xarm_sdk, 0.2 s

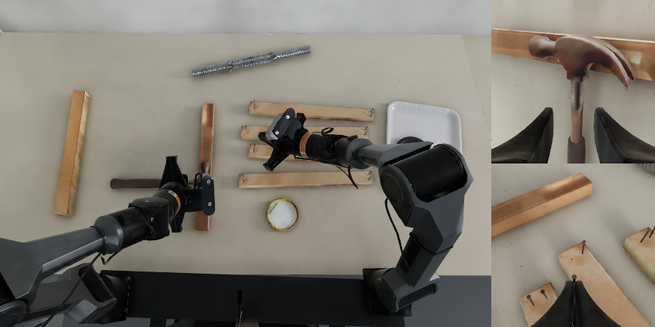R 362 -50 58, 43 67 -60, 83 -55 -2, 0. L 228 147 81, 49 -5 -87, -87 -2 -49, 32. Camera 1 4 851, 34 -1 -94, -2 -100 0
right.set_servo_cartesian([362.4, -50.2, 57.6, -178.3, -53.0, 55.0])
right.set_gripper_position(3)
left.set_servo_cartesian([227.8, 147.4, 80.5, -150.5, -3.1, -90.6])
left.set_gripper_position(252)

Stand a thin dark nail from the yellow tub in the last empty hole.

right.set_servo_cartesian([363.8, -47.3, 56.3, -178.2, -54.7, 56.5])
right.set_gripper_position(0)
left.set_servo_cartesian([227.0, 151.9, 75.9, -150.9, -1.0, -90.6])
left.set_gripper_position(254)
